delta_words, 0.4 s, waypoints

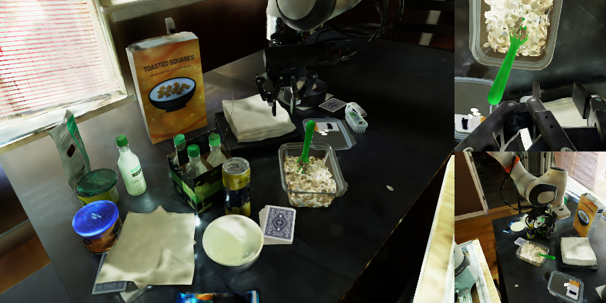R 115 357 626, 2 100 0, -100 2 -4, 40. Camera 533, -3 60 80, 100 5 0

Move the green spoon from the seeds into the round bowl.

R right 81 down 30 away 41 cw 22 tipleft 1 close 1
